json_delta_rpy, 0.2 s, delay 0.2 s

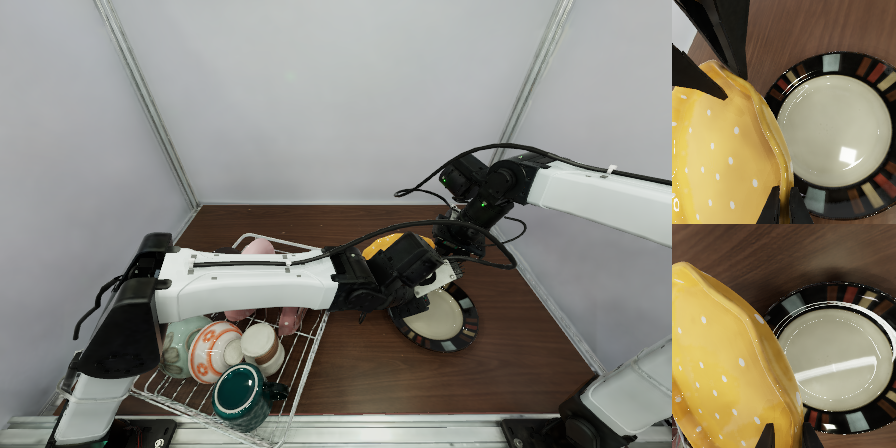R 296 -227 171, 18 22 -96, -36 -89 -27, 15. L 231 -160 150, 52 -56 -65, -85 -29 -43, 5. Camera -87 6 582, 77 0 -63, 0 -100 0

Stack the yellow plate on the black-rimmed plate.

{"right": {"position": {"x": 0.0, "y": -0.2, "z": -0.5}, "grip": 0.14}, "left": {"position": {"x": -0.3, "y": -0.1, "z": -0.1}, "grip": 0.00}}
